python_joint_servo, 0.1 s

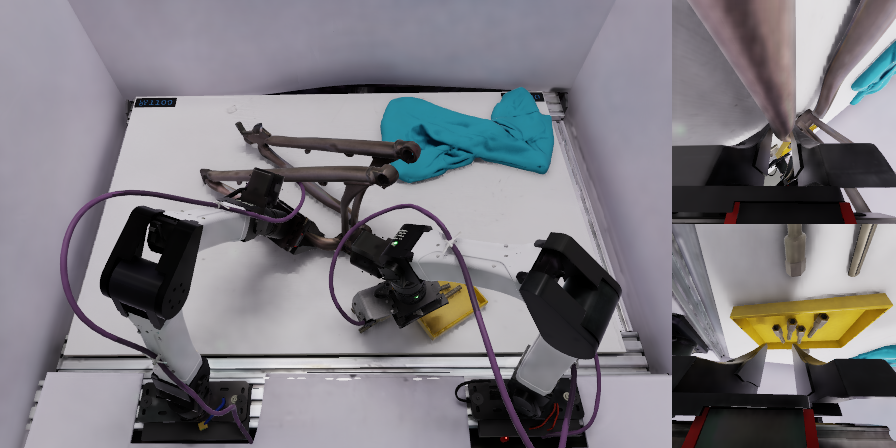R joints 54 96 61 -61 10 -58, 188 -146 57, 8 -20 -98, 92 40 -1, 42. L joints -21 103 53 -11 17 -75, 335 89 28, 34 -44 -83, 66 -52 54, 28. Camera -176 24 953, 51 1 -86, 0 -100 -2
right.servo_j([0.951, 1.682, 1.056, -1.071, 0.175, -1.013])
right.gripper.move(0.042)
left.servo_j([-0.368, 1.802, 0.927, -0.186, 0.289, -1.311])
left.gripper.move(0.028)

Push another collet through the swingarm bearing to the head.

right.servo_j([1.052, 1.724, 1.226, -1.179, 0.163, -1.019])
left.servo_j([-0.360, 1.806, 0.941, -0.195, 0.289, -1.308])
left.gripper.move(0.000)
